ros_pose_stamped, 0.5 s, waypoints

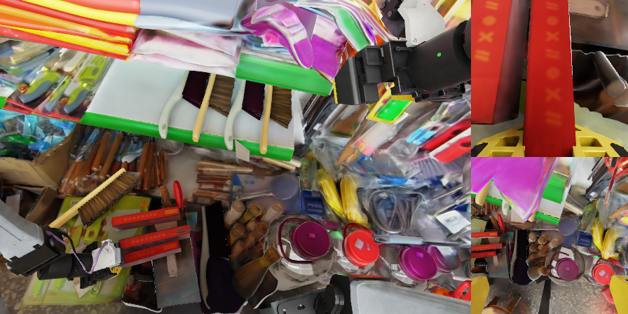R 270 -275 311, 48 1 -88, -2 -100 -3, 93. L 230 224 -268, 4 -64 -77, -100 -7 1, 21. Camera 49 16 537, 51 -23 -83, -22 -97 13
right_pose: {position: {x: 0.2703, y: -0.2745, z: 0.3115}, orientation: {x: -0.969, y: 0.013, z: -0.248, w: 0.010}}
right_gripper: {position: 0.0930}
left_pose: {position: {x: 0.2299, y: 0.2237, z: -0.2677}, orientation: {x: 0.689, y: -0.639, z: 0.248, w: 0.235}}
left_gripper: {position: 0.0210}

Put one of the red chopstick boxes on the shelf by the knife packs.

right_pose: {position: {x: 0.2702, y: -0.2745, z: 0.3115}, orientation: {x: -0.969, y: 0.013, z: -0.248, w: 0.010}}
left_pose: {position: {x: 0.2354, y: 0.2273, z: -0.1807}, orientation: {x: 0.701, y: -0.627, z: 0.254, w: 0.224}}
left_gripper: {position: 0.0000}
